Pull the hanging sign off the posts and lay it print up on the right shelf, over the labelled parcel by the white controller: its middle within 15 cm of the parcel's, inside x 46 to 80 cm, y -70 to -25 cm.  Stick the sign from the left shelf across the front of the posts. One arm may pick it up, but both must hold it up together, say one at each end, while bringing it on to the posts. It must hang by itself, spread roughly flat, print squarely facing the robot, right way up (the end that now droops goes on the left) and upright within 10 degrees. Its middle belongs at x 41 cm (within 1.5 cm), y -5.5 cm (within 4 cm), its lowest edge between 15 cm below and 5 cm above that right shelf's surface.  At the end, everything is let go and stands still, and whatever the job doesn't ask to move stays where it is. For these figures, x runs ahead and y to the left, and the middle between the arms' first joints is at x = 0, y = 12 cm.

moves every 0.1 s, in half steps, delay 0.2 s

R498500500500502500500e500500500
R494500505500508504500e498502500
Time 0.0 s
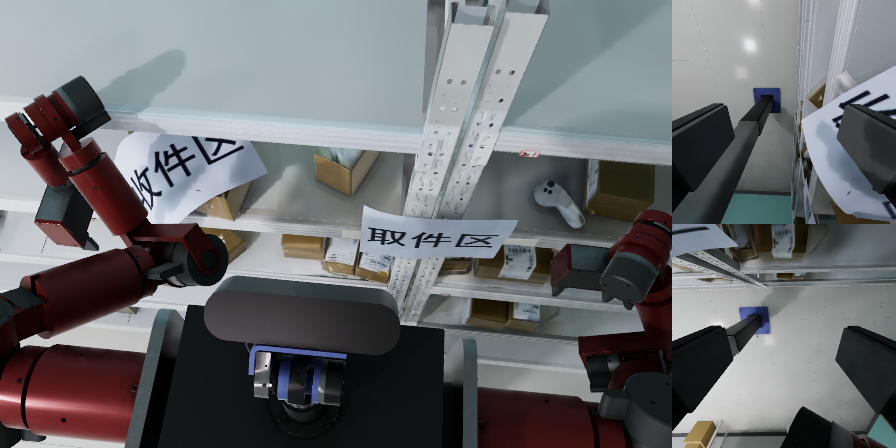C565 R612759339500600502599500488078e635742306 L396748365501600497510503599078e434725340

R489502509503516508500e496504498
R483502512503524510500e496504498
R479504516501530512500e494506499
R476504520503536514500e492506499
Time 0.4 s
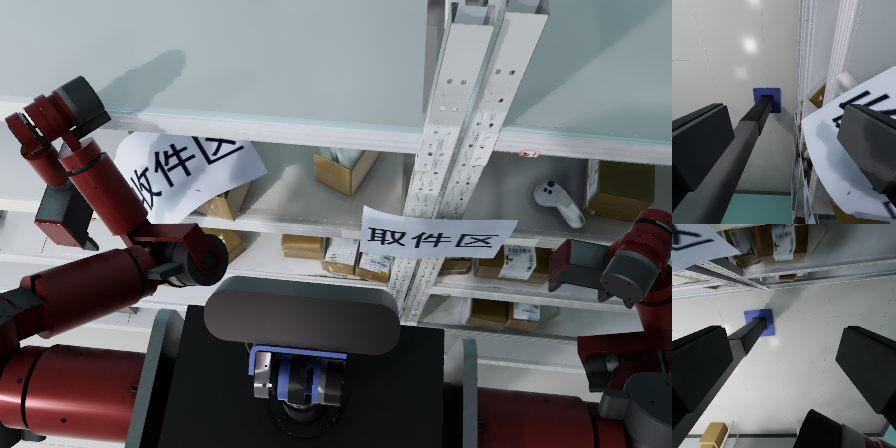C565 R610759340496600504597505476078e634743305 L396748365501600497510503599078e434725340

R472502521502542518500e492508497
R470502525500546520500e490508499
R470500529500550522500e490510497
R468498529498552524500e488510497
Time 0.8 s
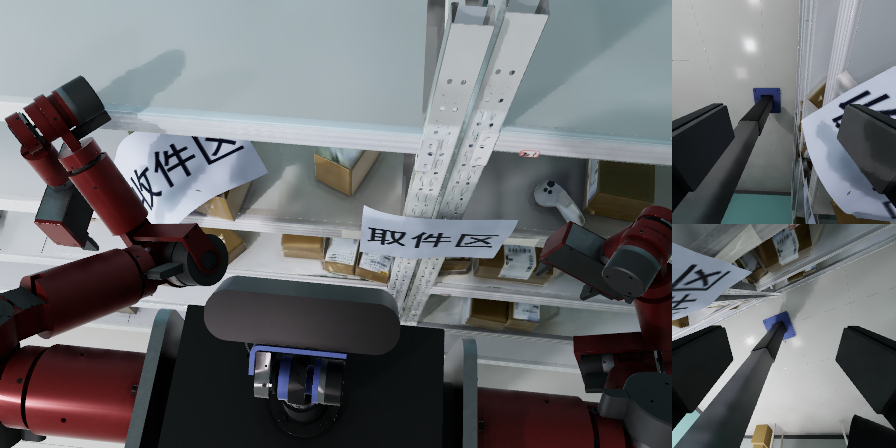C565 R604760346485598509582517446078e633744305 L396748365501600497510503599078e434725340

R469498531496554524500e488510497
R469498533494556527500e488510497
R471496533491556529500e488512495
R473496533489556529500e486510497
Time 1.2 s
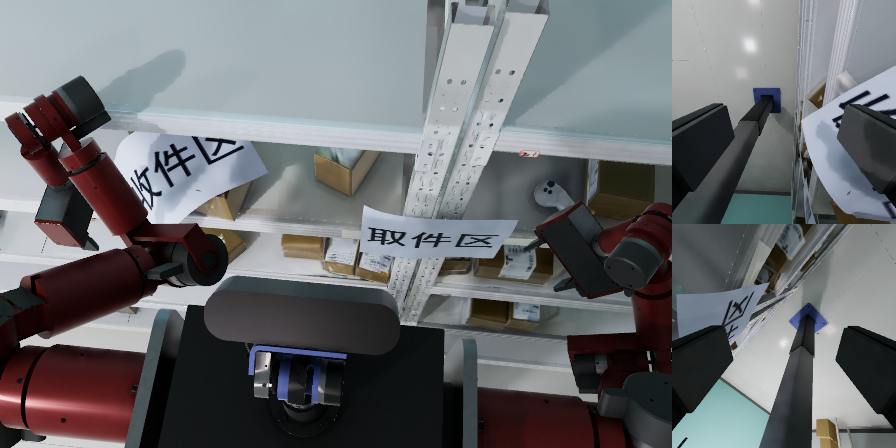C565 R597759353471594516547529417078e630746305 L396748365501600497510503599078e434725340

R475494534489554529500e488512495
R477494534489552529500e488510495
R479494532488550527500e488510495
R481494530486546527500e488510495
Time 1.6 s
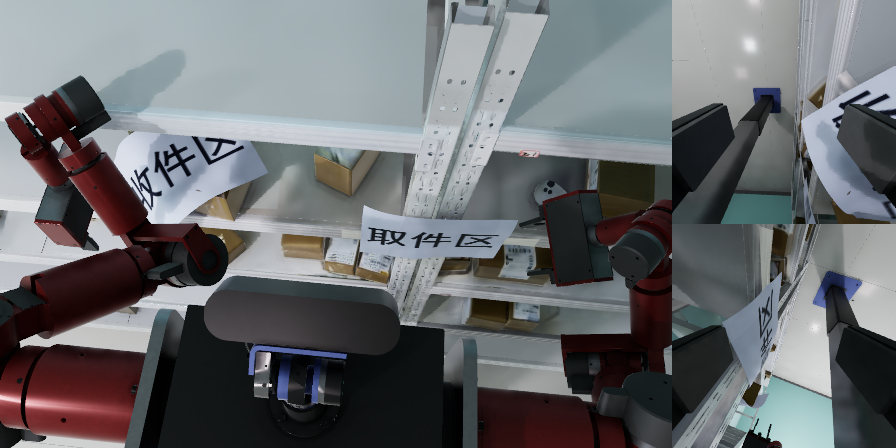C565 R591758361458588524500526403078e627749304 L396748365501600497510503599078e434725340

R485494530486542527500e488508497
R488494527486540525500e489508495
R490494523488534521500e492506497
R492496519490528519500e492506497
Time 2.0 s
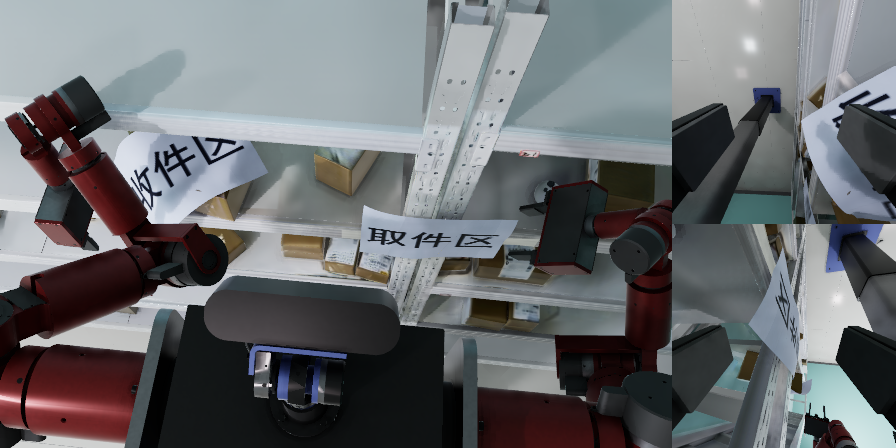C565 R588756368450581531463512408078e625750303 L396748365501600497510503599078e434725340

R495498514491522515500e494506497
R497498510495516511500e496504498
R499498506497508506500e498502498
Re500500500
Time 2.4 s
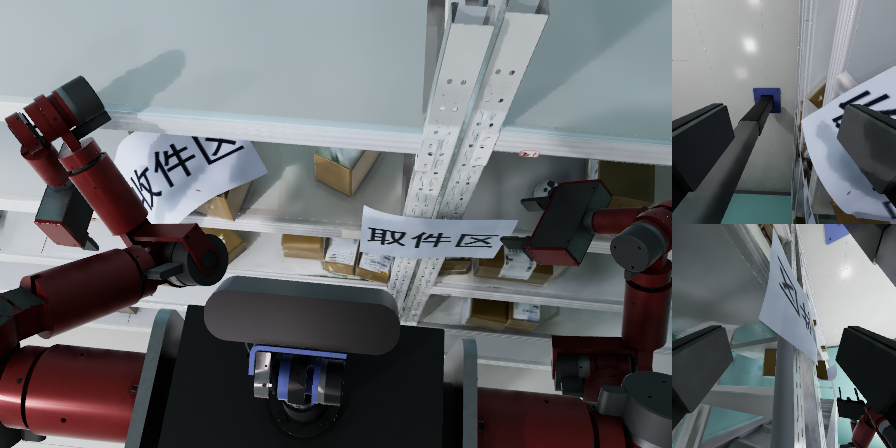C565 R587756371447577535446501416078e624751303 L396748365501600497510503599078e434725340

hold
hold
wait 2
R494508503500500500477
R490516505500500500477
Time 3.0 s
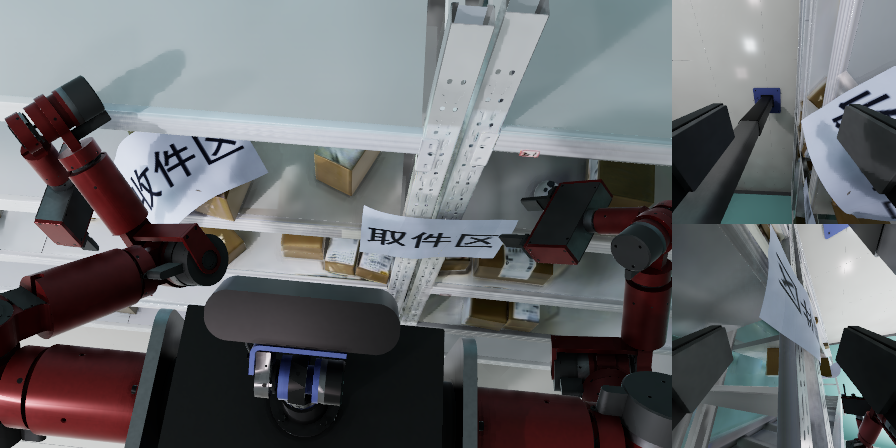C565 R587756371446577535446500416078e623752302 L396748365501600497510503599078e434725340

R488520503500500500493
R488522503
R488520503
R490518503
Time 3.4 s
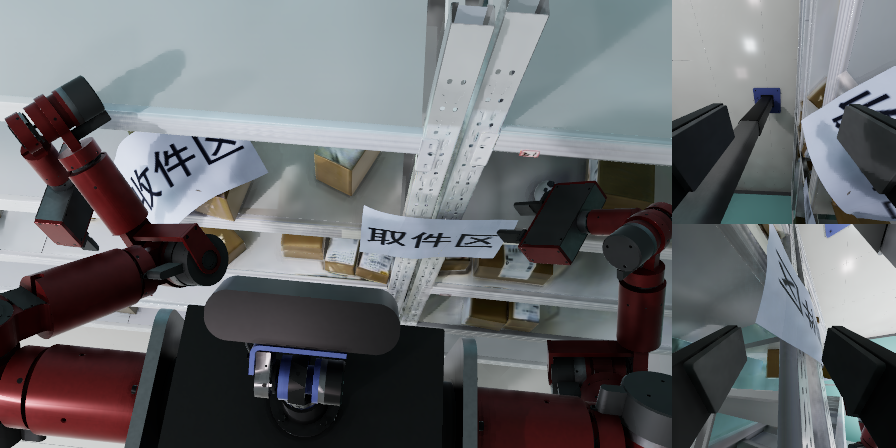C565 R584759373446577535445500416057e622753301 L396748365501600497510503599078e434725340

R490516503
R494510501
R496508500
R494510503
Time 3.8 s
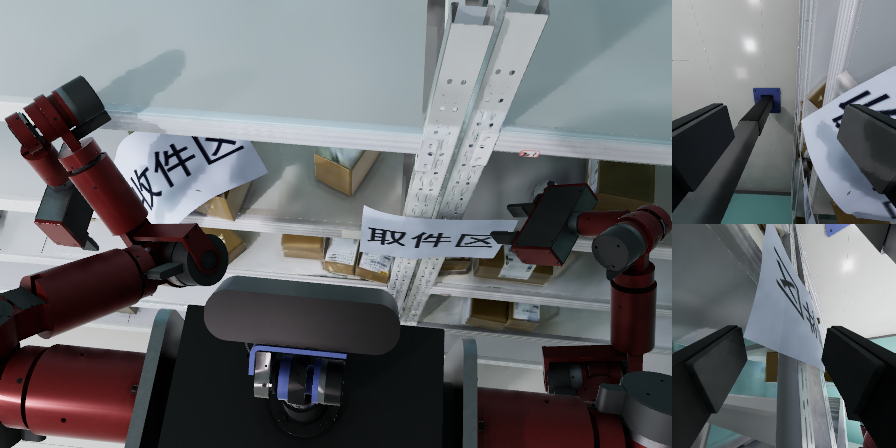C565 R583762373446577535445500416056e621754300 L396748365501600497510503599078e434725340

R492512501
R494512501
R494510501
R494508501
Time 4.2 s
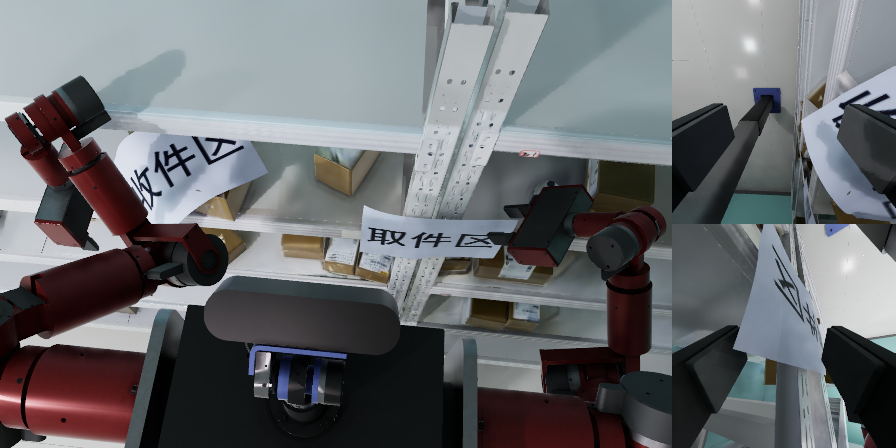C565 R582764374446577535445500416056e620755299 L396748365501600497510503599078e434725340

R496508502
R496508502
R496506500
R496506500
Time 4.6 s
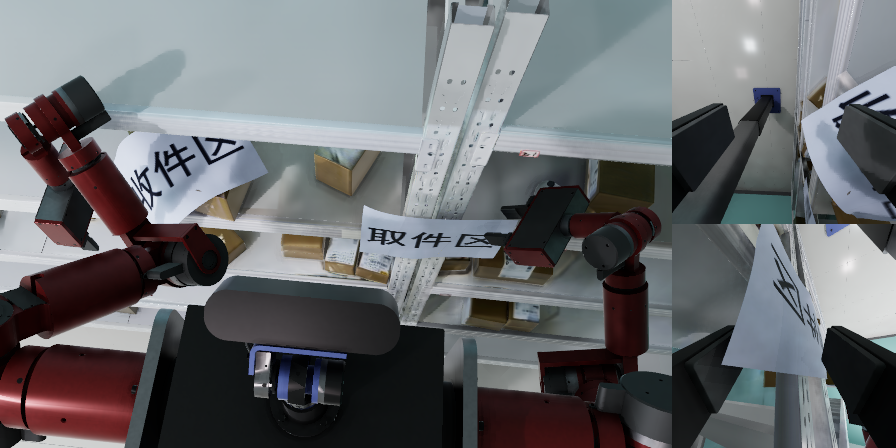C565 R581766374446577535445500416056e619755298 L396748365501600497510503599078e434725340

R496506500
R498504500
R498504500
R498504500
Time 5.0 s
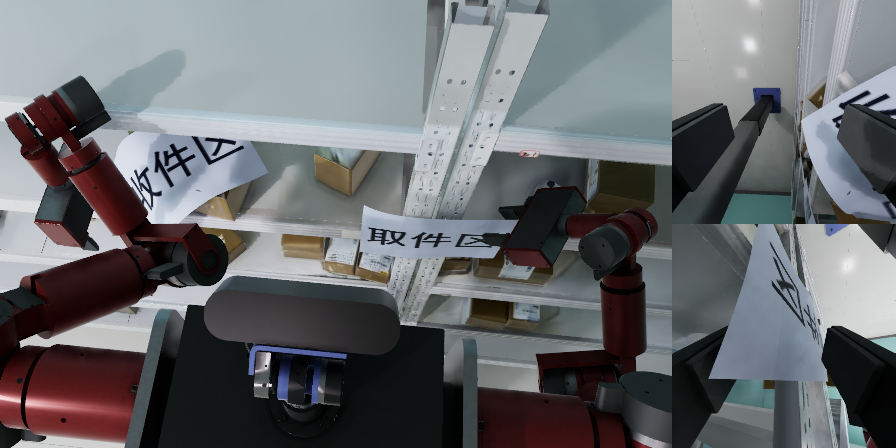C565 R580767374446577535445500416056e619755298 L396748365501600497510503599078e434725340

R498504500
R496504500
R496506500
R498506500
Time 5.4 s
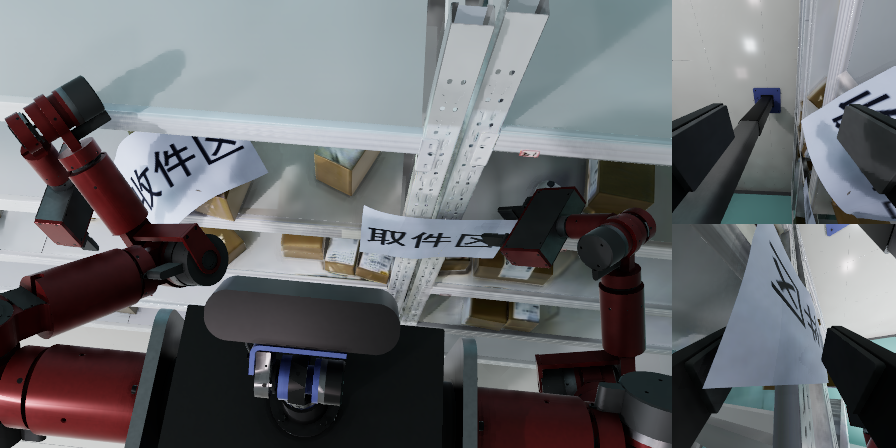C565 R580767375446577535445500416056e618756298 L396748365501600497510503599078e434725340

R498504500
R496504500
R496506500
R498504500
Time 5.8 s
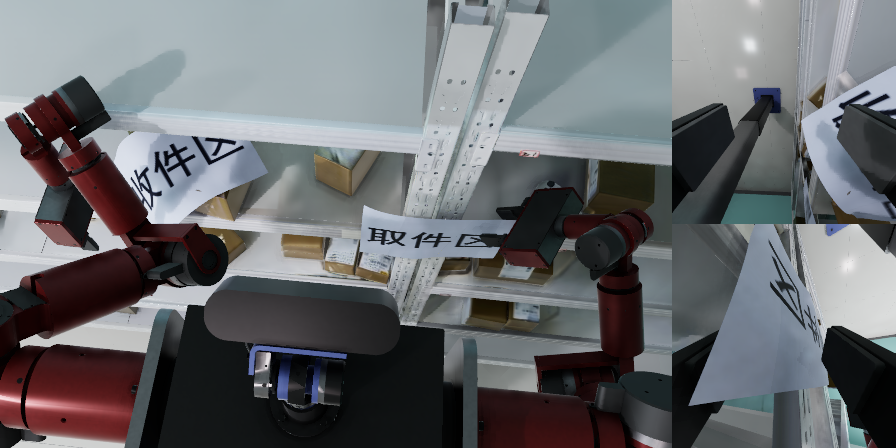C565 R579768375446577535445500416056e618756297 L396748365501600497510503599078e434725340

R500502500500500500460
R500502500500500500460
R498500498500500500462
R498500500500500500479
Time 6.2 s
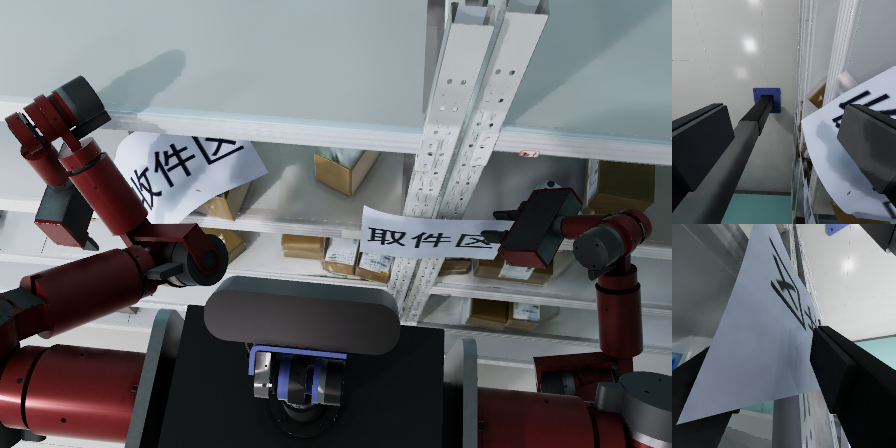C565 R579769375446577535445500417021e618756297 L396748365501600497510503599078e434725340

hold
hold
hold
hold
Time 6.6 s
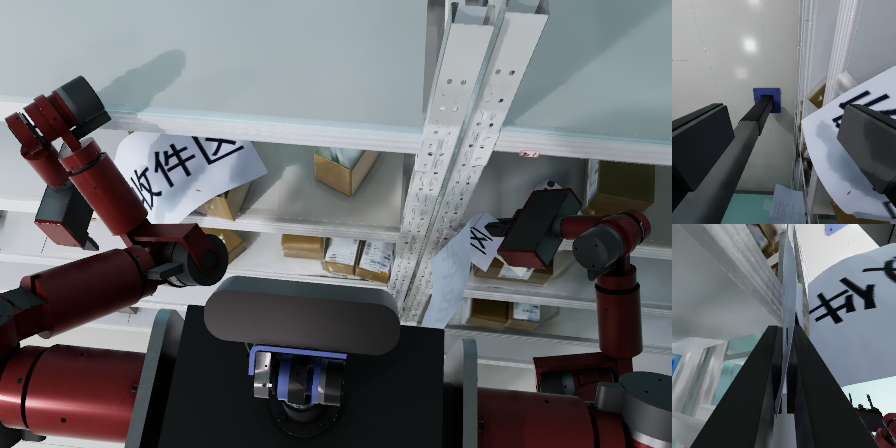C565 R579769375446577535445499417002e618756297 L396748365501600497510503599078e434725340

hold
hold
hold
hold
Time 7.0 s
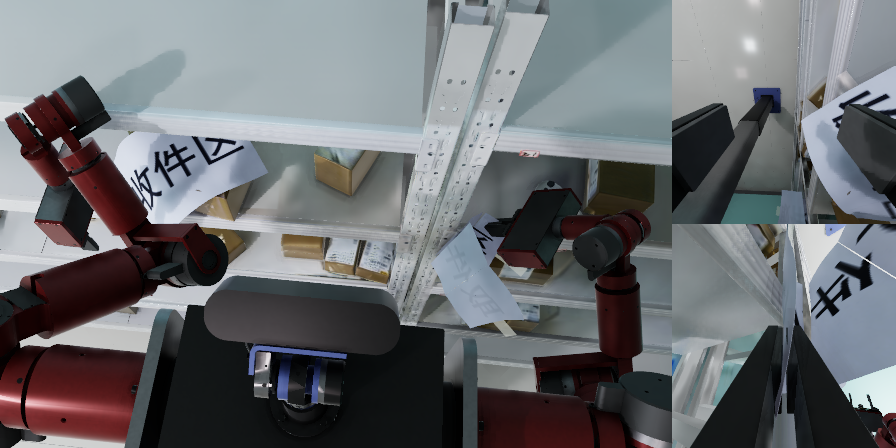C565 R579769375446577535445499417002e618756297 L396748365501600497510503599078e434725340

hold
hold
R501498494
R503498486500498498499
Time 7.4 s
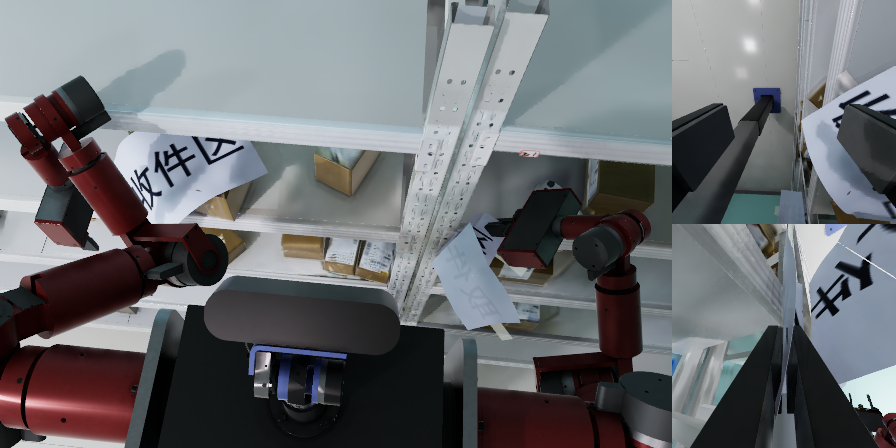C565 R579769375446577535445499417002e618756297 L396748365501600497510503599078e434725340

R506498479496498498499
R508496475494500499499
R508496475
R503498486
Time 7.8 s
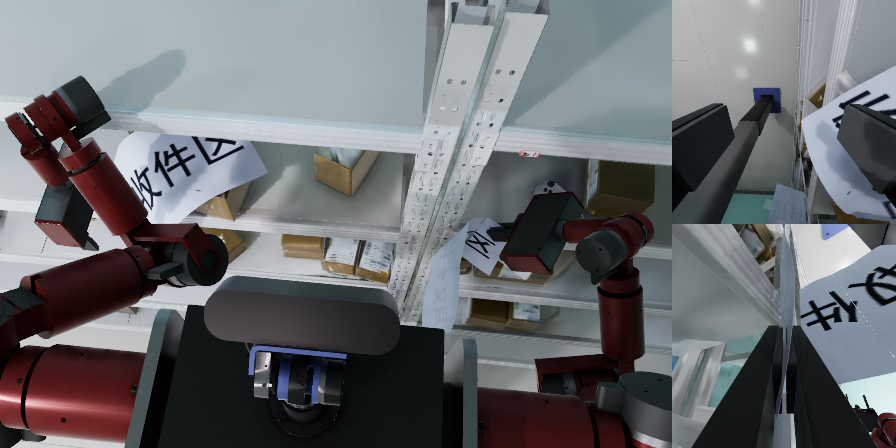C565 R580768370447578532446498416002e619756296 L396748365501600497510503599078e434725340

R507496485496500498499
R512494479492500497499
R514492479494500497499
R512492479494502499499
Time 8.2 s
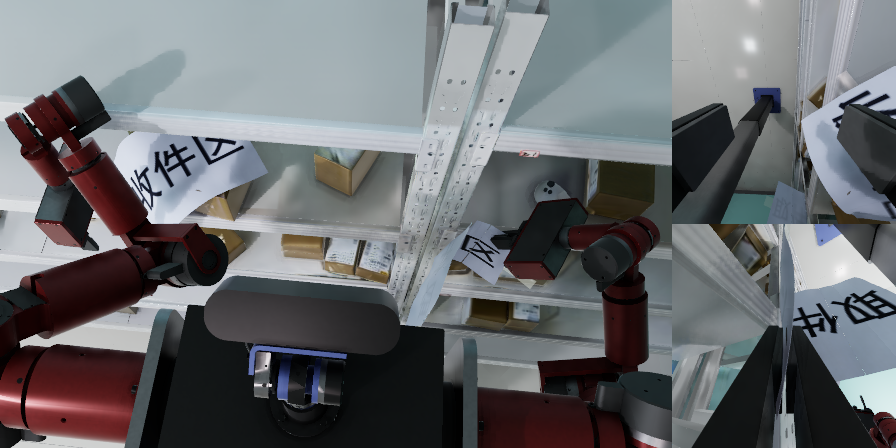C565 R581768366448580529446496416002e620756295 L396748365501600497510503599078e434725340

R514492481492502499499
R516490482492500499499
R518488482492500499499
R518488482492502497499
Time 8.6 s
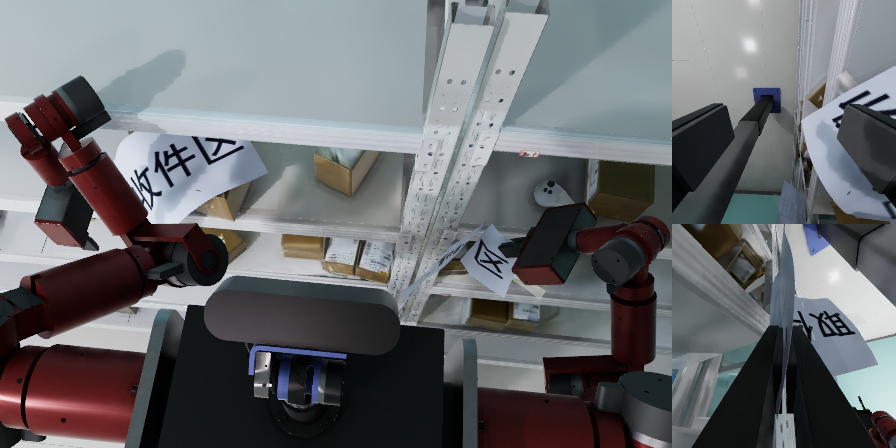C565 R585766361449582525445491417002e622755297 L396748365501600497510503599078e434725340

R515490487494502497499
R515490487494500499499
R517486484494500501499
R517486484494502499499
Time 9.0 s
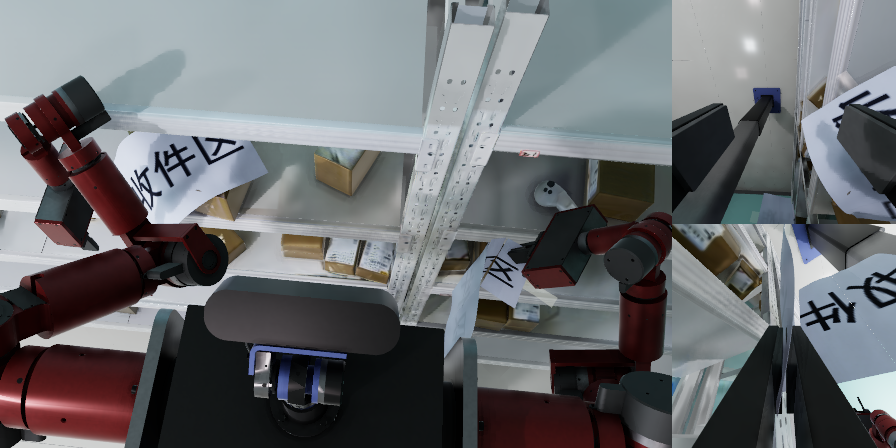C565 R588764358451585520445487418002e624753298 L396748365501600497510503599078e434725340

R515488485
R513488487496500500499
R511490489494500501499
R513488489496502498499
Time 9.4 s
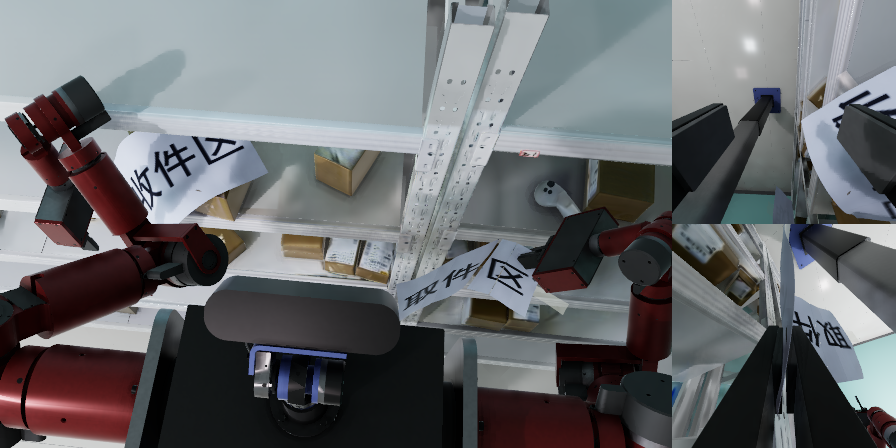C565 R591761354451586516444483419002e626752300 L396748365501600497510503599078e434725340

R515484487496502498499
R515482487496502500499
R515482487496502500499
R511486489
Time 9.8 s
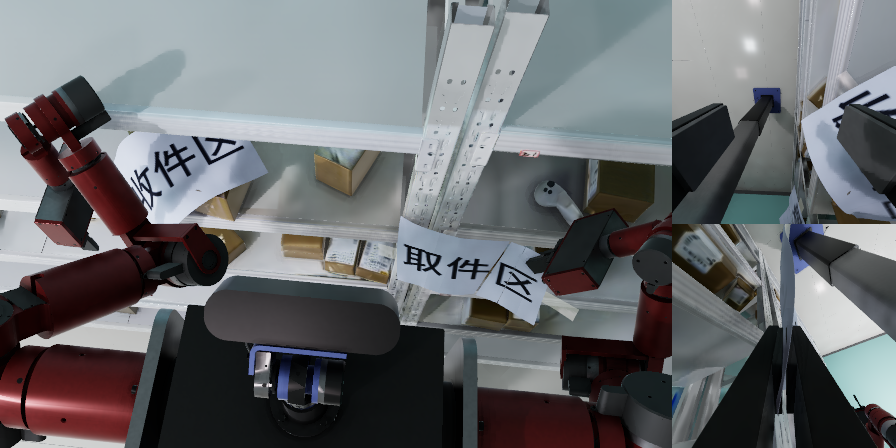C565 R594758351451586513443481420002e627750301 L396748365501600497510503599078e434725340

R511488491496500498499
R513486487
R507490493
hold
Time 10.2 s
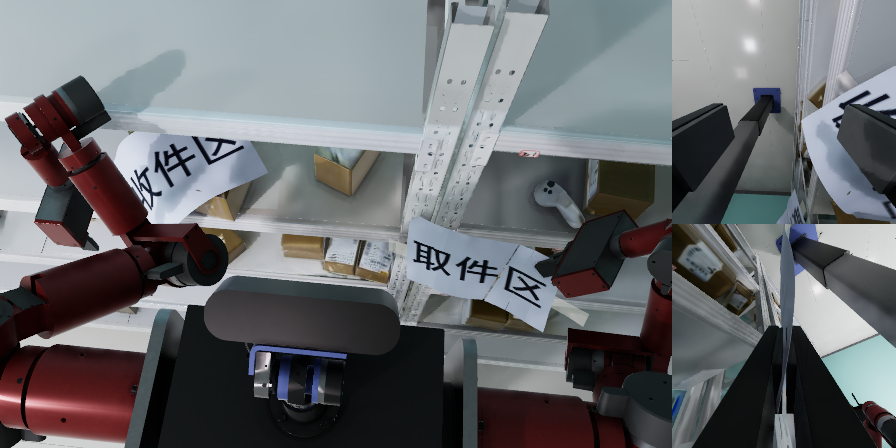C565 R597755348452587511443478421002e629749303 L396748365501600497510503599078e434725340

hold
hold
R508492501498506504499
R518484500499510506499
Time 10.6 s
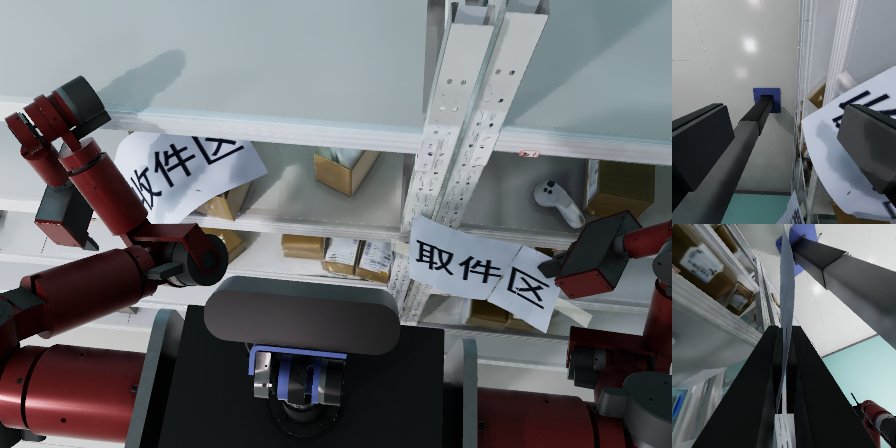C565 R597755348452587511443479421002e630748303 L396748365501600497510503599078e434725340

R512490501500506504499
R512490501500506504499e523492490
R518484500499508506499e529490487
R524484500499510506499
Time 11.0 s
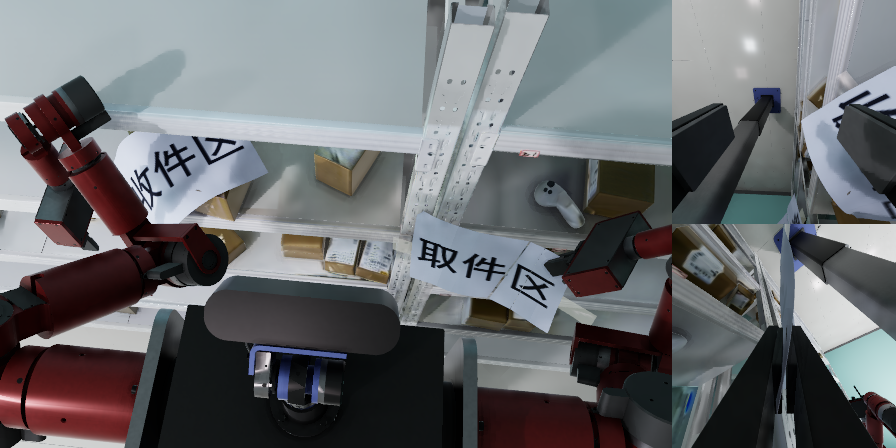C565 R599752348449585513440476424002e632747303 L396748365501600497510503599078e434725340

R522482502499512508499
R522482502499512508499
R514488501500506504499
R514488501500506504499
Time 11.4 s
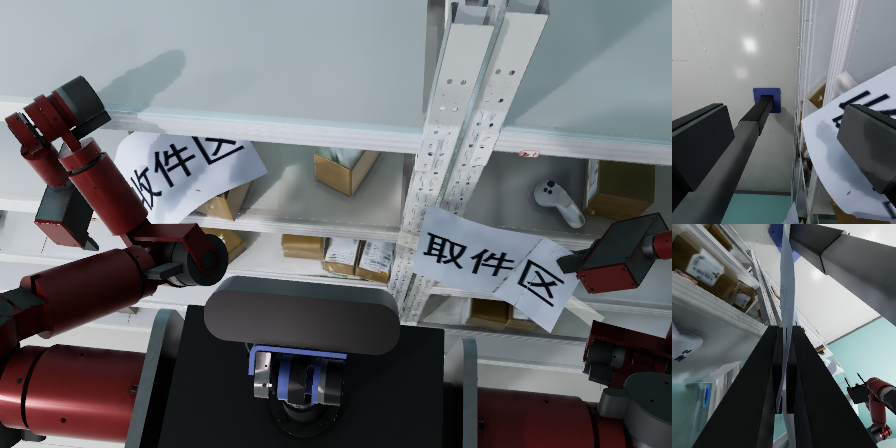C565 R604748348445582517435471430002e636746301 L396748365501600497510503599078e434725340

R518484500499510506499e523490488
R520482502499510508499e527490486
R524484500499510506499
R522482500499512506499
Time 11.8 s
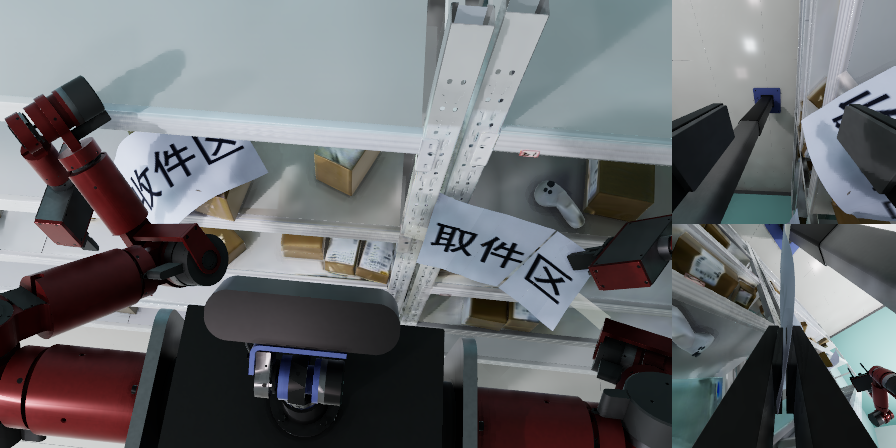C565 R608745348443580520433468434002e639744300 L396748365501600497510503599078e434725340

R520484502499510506499
R520484502501510508499
R520482500501512508499
R522484500499510508499
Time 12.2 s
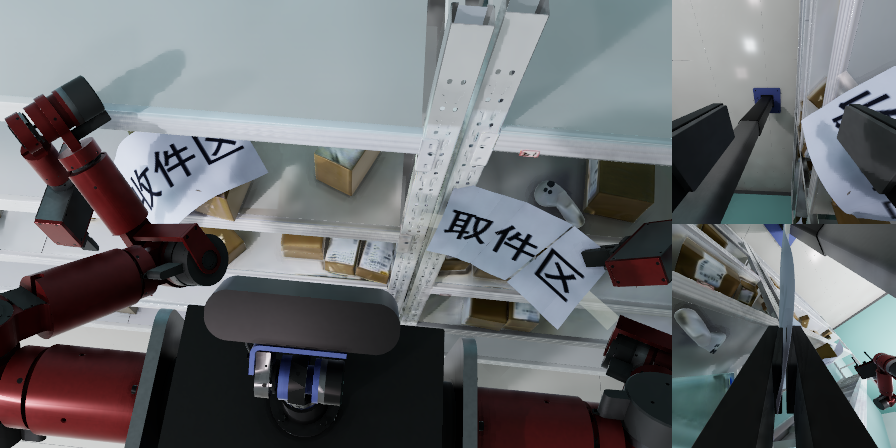C565 R612741349440576524429464440002e642743298 L396748365501600497510503599078e434725340

R522484502499510508499
R522482502499512508499
R516486501501508506499
R518490500501512508499
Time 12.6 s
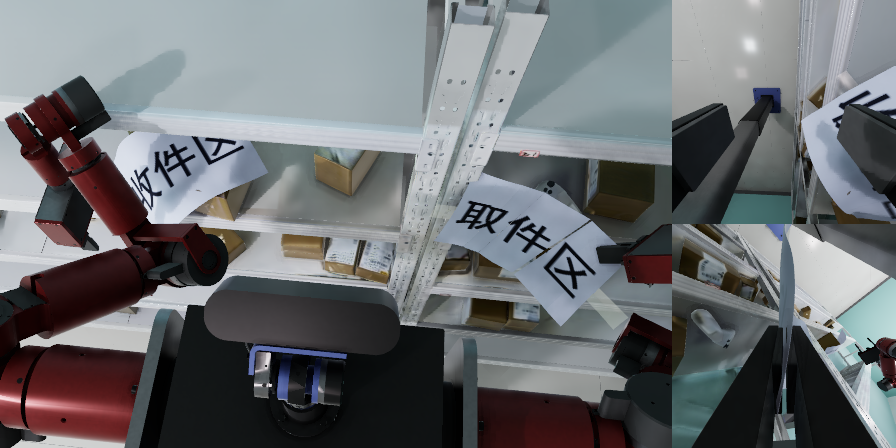C565 R617738349438573528427458446002e644742297 L396748365501600497510503599078e434725340

R524490502501516512499
R526490502503516514499
R516494501501512510499
R518500500503516512499
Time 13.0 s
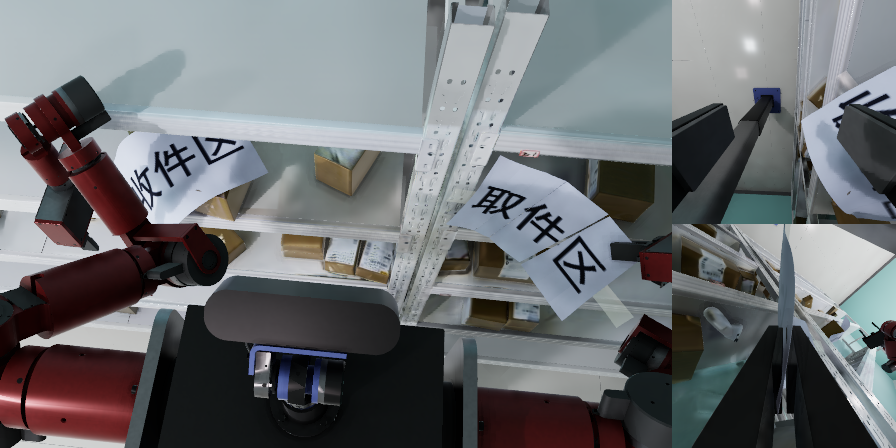C565 R622735349435567536425453453002e645743294 L396748365501600497510503599078e434725340

R524502504506524518499
R516506501503516514499
R516506501505516514499
R524504502508522519499
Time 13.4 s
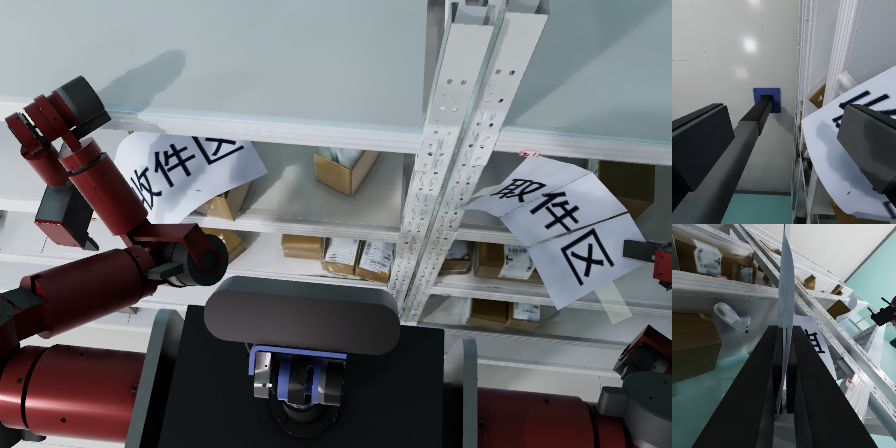C565 R626735350434559547425447462002e644747289 L396748365501600497510503599078e434725340

R516504499503516514499
R516504501503516514499
R524504504506522520499
R516506501503516514499
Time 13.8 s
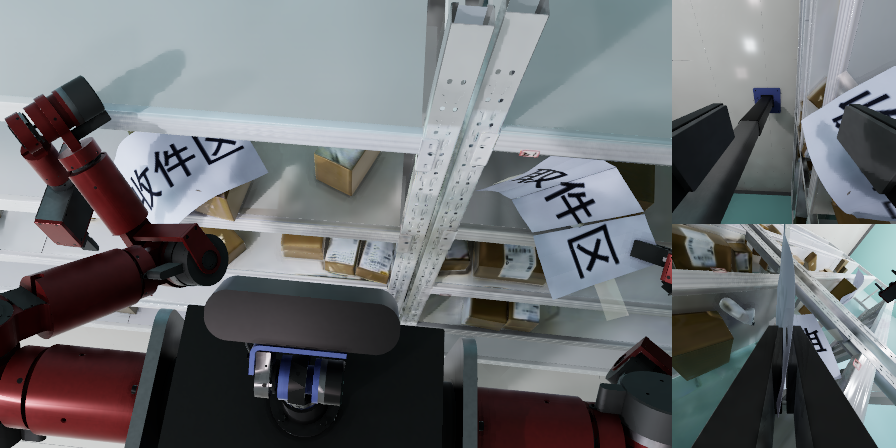C565 R630735350436549559426439470002e640751284 L396748365501600497510503599078e434725340

R514506503505518516499
R523506508508526521499
R515512515504526524499
R504514522502526524499
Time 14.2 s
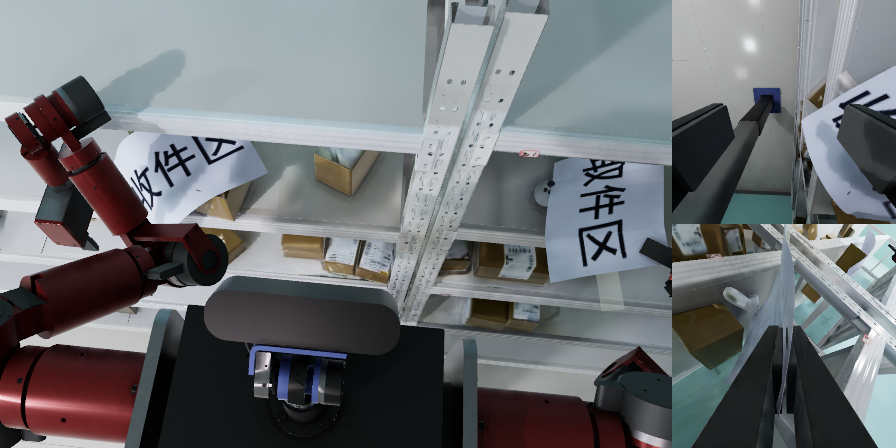C565 R635736352441537572431431479002e634756281 L396748365501600497510503599078e434725340

R499510512501514514499e470516485
R497512512501512512499e474514484
R500514520500520518499
R495512516499516516499
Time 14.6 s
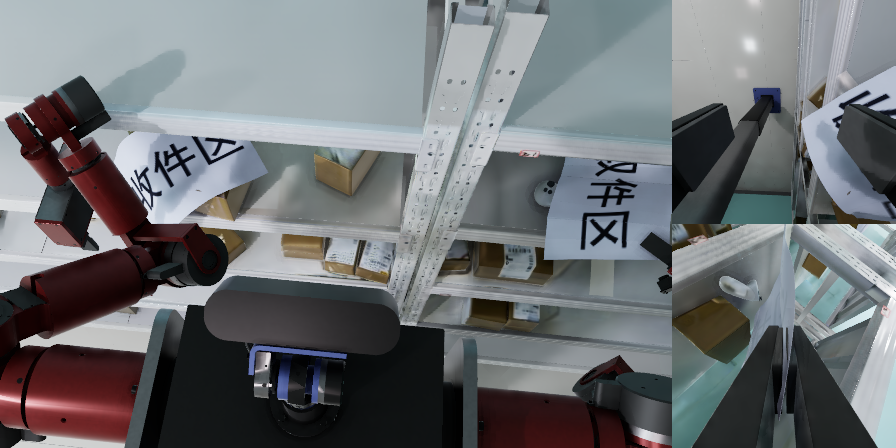C565 R637738356448528581438422488002e626761279 L396748365501600497510503599078e434725340

R496512518501516514499
R498514522502520518499
R495512516501516516499
R496512518501516516499
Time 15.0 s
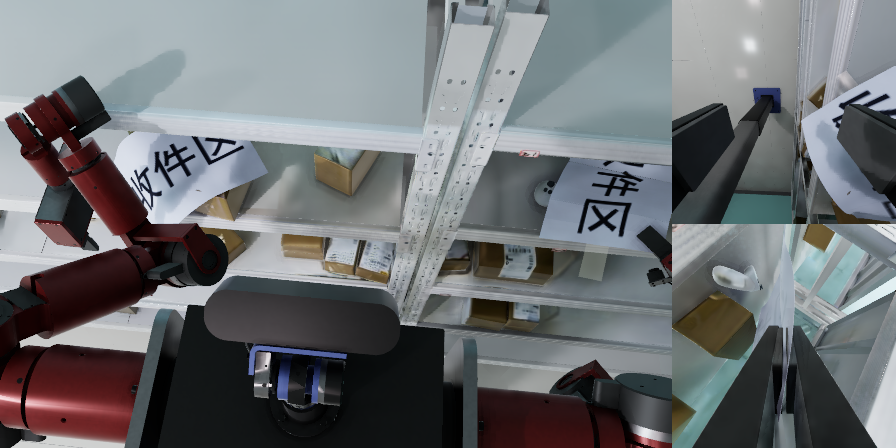C565 R637740360458521588448415496002e616764278 L396748365501600497510503599078e434725340

R496514522500520520499
R494512519499516516499e457508490
R494512519501516516499e457506488
R494516521502518518499
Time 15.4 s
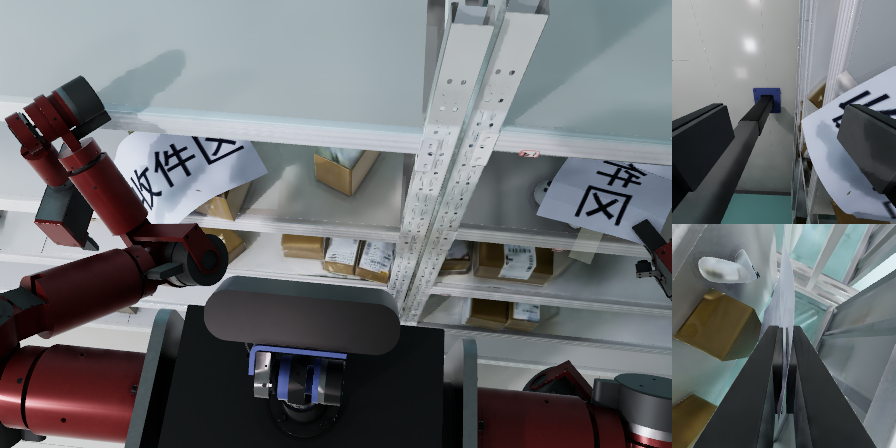C565 R637742365468516593459409501002e605766278 L396748365501600497510503599078e434725340

R491514517501516516499
R491514517499516516499
R490516519499516516499
R488514517501514514499
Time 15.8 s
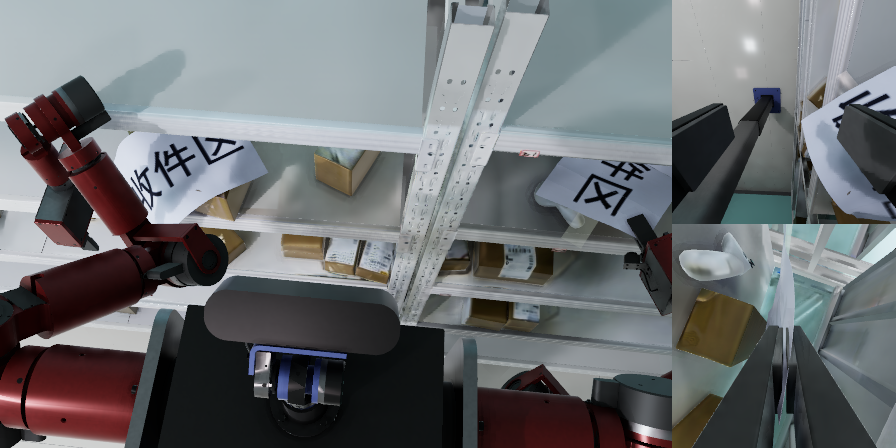C565 R636746368480512597471405506002e595767278 L396748365501600497510503599078e434725340

R491510511501510510499e469498487
R491510511501508510499e474498484
R493516511501510510499
R493512511501510510499
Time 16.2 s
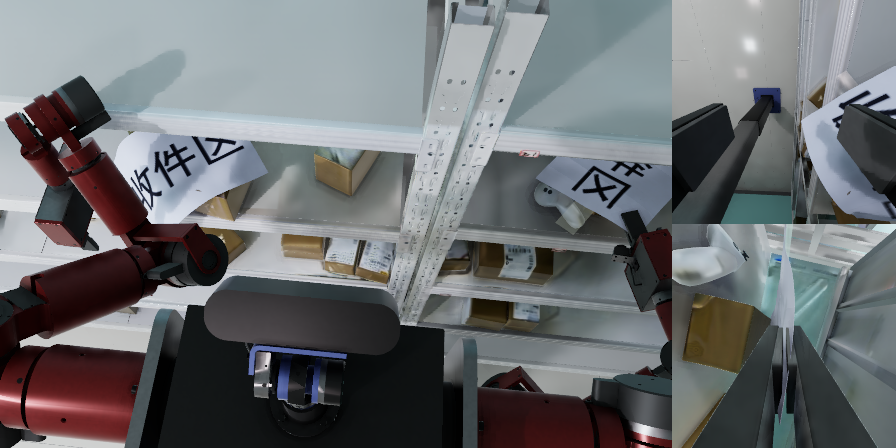C565 R635748372489510599480402508002e585766277 L396748365501600497510503599078e434725340

R491510511501508508499
R493508511501508508499
R495506507501506506499e485498487
R495506507501506506499e490500483
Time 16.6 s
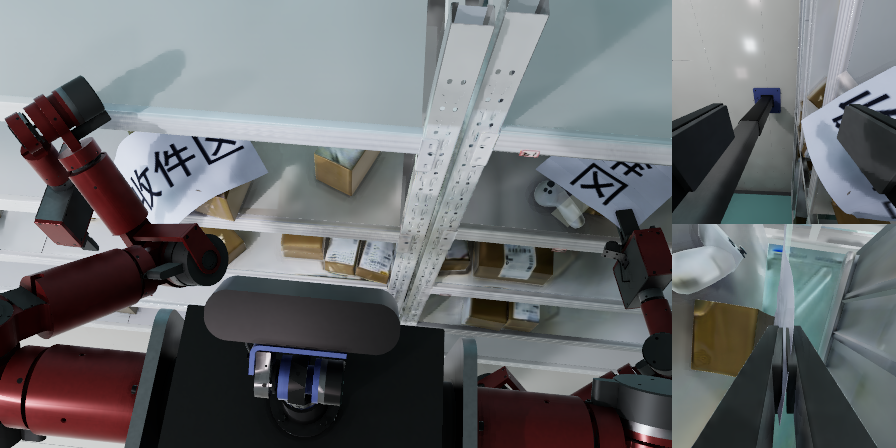C565 R634750374495509599487401508002e579765277 L396748365501600497510503599078e434725340

R495510507499506506499
R495508507501504506499
R495506507500504504499
R496506504500506504499
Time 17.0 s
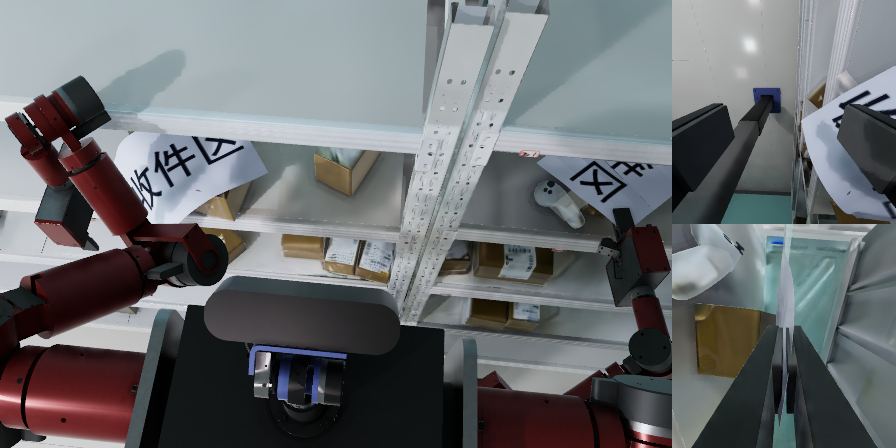C565 R633751375499508600492401508002e576764275 L396748365501600497510503599078e434725340

R496502504500504504499e495500484
R496504504500502504499e502502482
R496508502498502502499
R496504502498504504499
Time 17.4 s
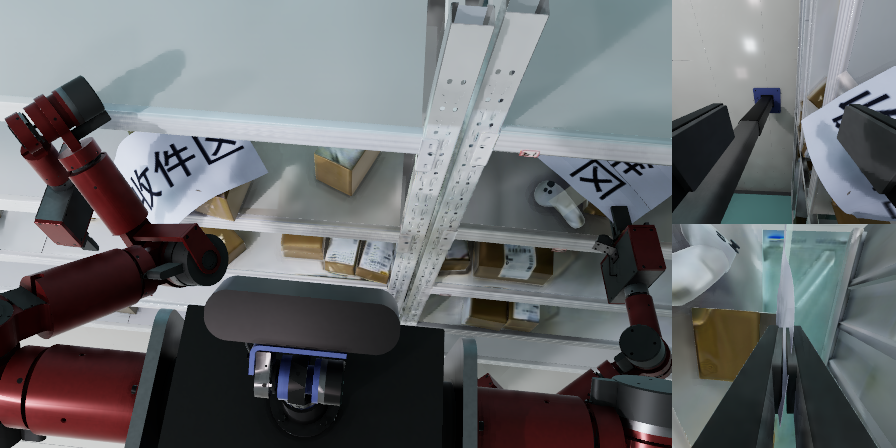C565 R633752376503508600495400508002e574764275 L396748365501600497510503599078e434725340

R496502504
R498502504502502502499e502502482
R498502502e508504477
R496508500498502502499
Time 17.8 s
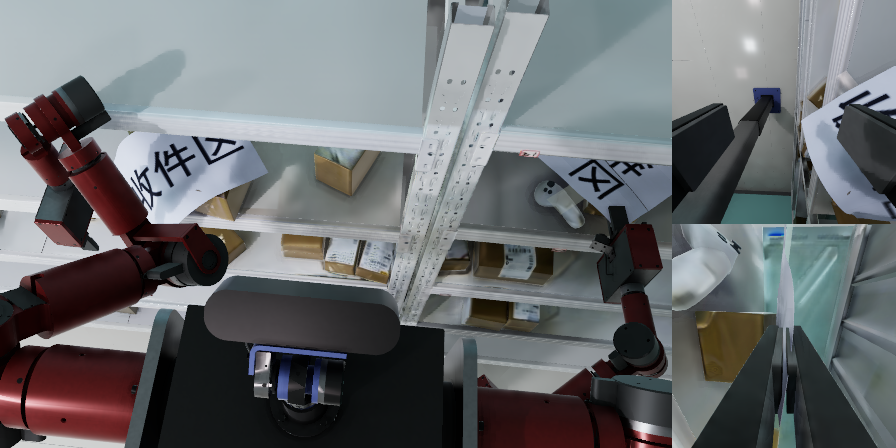C565 R633752377505507600497400507002e572764274 L396748365501600497510503599078e434725340

R498504502
R496502504500502504499
R498502504500504504499e501500486
R498504504e504502480
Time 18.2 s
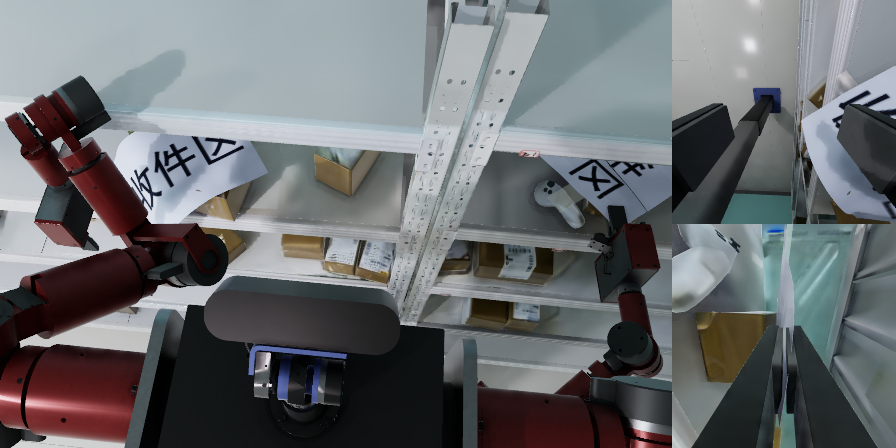C565 R633754377507508599499400508002e572764271 L396748365501600497510503599078e434725340

R496508502498502502499
hold
hold
Re505502489
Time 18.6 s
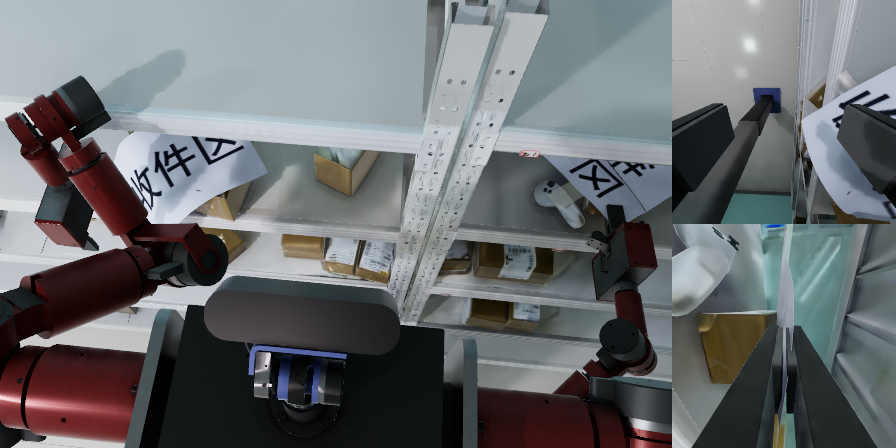C565 R632754378509509599501400509002e572764270 L396748365501600497510503599078e434725340

Re507502489
hold
hold
hold
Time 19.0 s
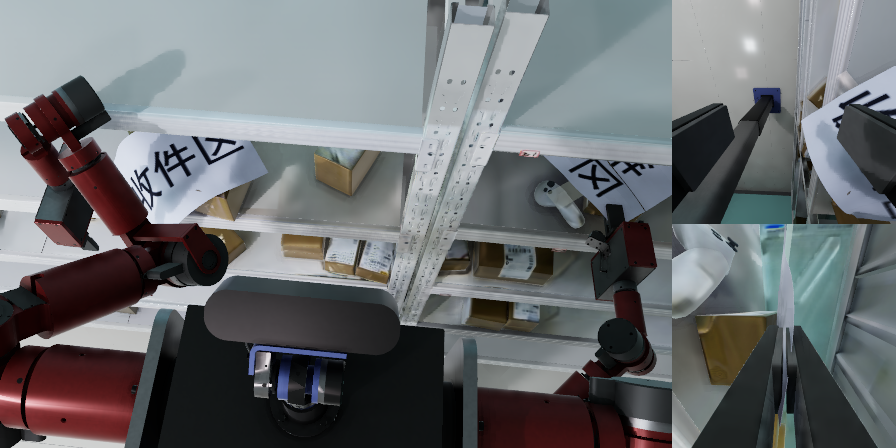C565 R632754378509509599501400509002e573764269 L396748365501600497510503599078e434725340

hold
hold
hold
hold
R500500500500500500529 L496504500501500494500
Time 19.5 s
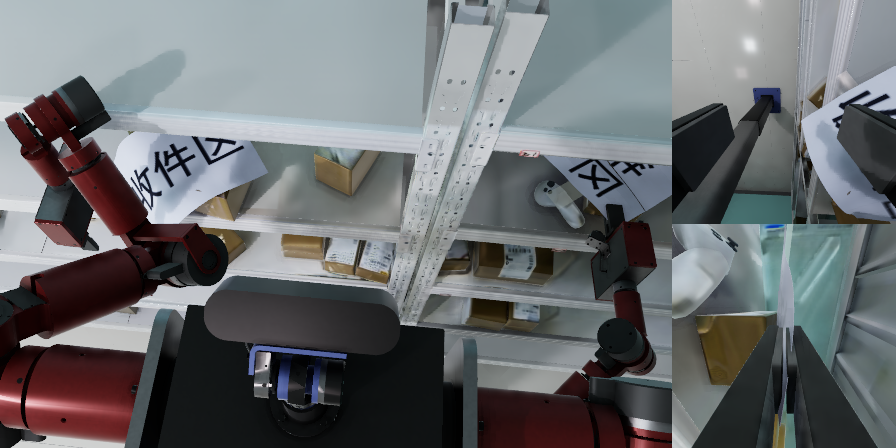C565 R632754378509508599501400508002e573764269 L396748365501600497510503599078e434725340

R500500500500500500529 L492506503503498490500
R500500498500500500515 L486510505507496483500
R500500496 L482514506508498475500e486474521
Re516504478 L484510503507498483500e497466516
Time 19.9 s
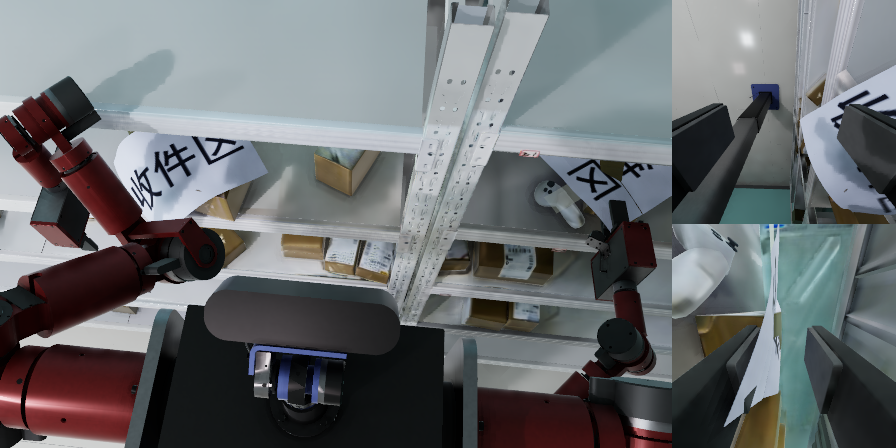C565 R632754378509509599501400508030e574764268 L395750365509600500509499600078e432724342

R503498486500496500500e527508467 L492506503505496486500
R504502474500494498500 L490508503504498482500
R508500473500496498500 L484508503506498481500
R506500475498496500500 L484508503505498486500e486472517
